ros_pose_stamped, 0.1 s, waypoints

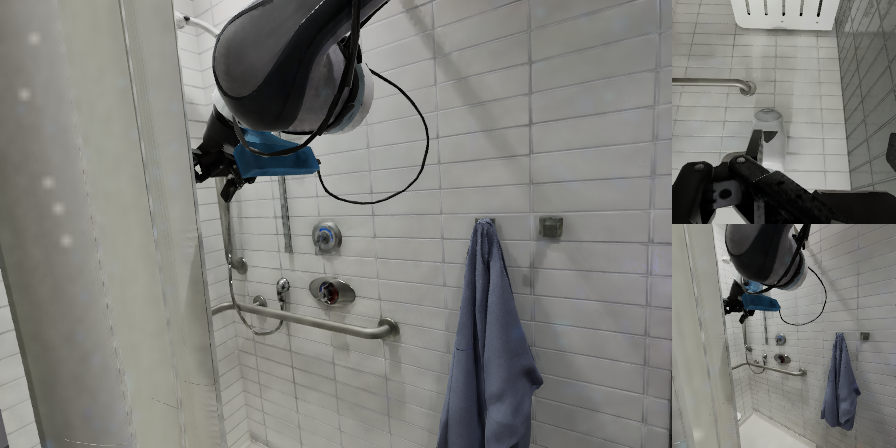R 632 399 892, 63 39 -68, -52 85 0, 84. Camera 73 420 901, 90 -41 -12, -42 -90 -9
pose: {position: {x: 0.6325, y: 0.3989, z: 0.8917}, orientation: {x: -0.250, y: 0.881, z: 0.110, w: 0.387}}
gripper: {position: 0.0843}

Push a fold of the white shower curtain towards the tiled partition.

pose: {position: {x: 0.6202, y: 0.3917, z: 0.8915}, orientation: {x: -0.245, y: 0.885, z: 0.107, w: 0.382}}
gripper: {position: 0.0844}
